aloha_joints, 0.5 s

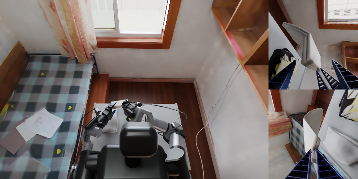R joints -56 -23 46 -108 -21 76 50, 472 78 248, 66 34 -67, -63 -23 -74, 13. L joints -2 22 -2 -120 46 40 22, 472 141 238, 85 -43 -31, 27 -14 95, 87. Camera -118 -3 1355, 56 -1 -83, -1 -100 1
[-0.029, 0.390, -0.032, -2.096, 0.801, 0.701, 0.386, 0.84, -0.985, -0.406, 0.806, -1.891, -0.363, 1.325, 0.872, 0.12]

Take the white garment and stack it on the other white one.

[-0.133, 0.350, -0.062, -1.972, 0.766, 0.685, 0.392, 0.45, -0.985, -0.406, 0.806, -1.891, -0.363, 1.326, 0.872, 0.00]
